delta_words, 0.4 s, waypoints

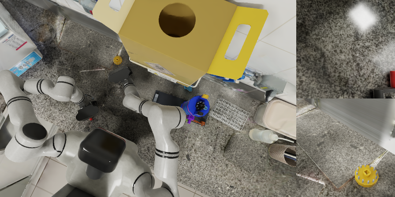R -144 902 259, -29 71 64, 90 -2 44, 41. L -308 917 42, -1 98 -21, -90 -11 -43, 27. Camera 933, 0 99 11, 100 0 0

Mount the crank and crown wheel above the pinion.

R left 2 down 6 away 4 cw 1 tipleft 1 close 1 L right 0 open 1
